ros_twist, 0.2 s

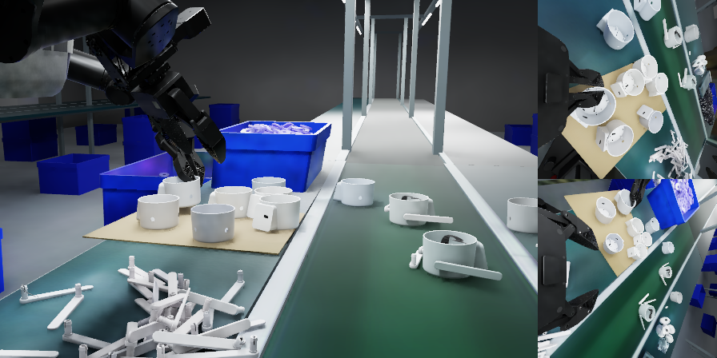R 325 65 186, 35 49 -79, 78 -63 -5, 92. L 178 453 68, 51 -35 -79, -58 -82 -1, 7. Camera 592 -801 319, -18 97 -18, 98 19 0

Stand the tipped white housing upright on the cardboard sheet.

right_twist: {linear: {x: 0.000, y: 0.000, z: 0.000}, angular: {x: 0.00, y: 0.00, z: 0.00}}
right_gripper: {position: 0.092}
left_twist: {linear: {x: -0.010, y: -0.026, z: -0.039}, angular: {x: -0.22, y: 0.04, z: 0.03}}
left_gripper: {position: 0.000}
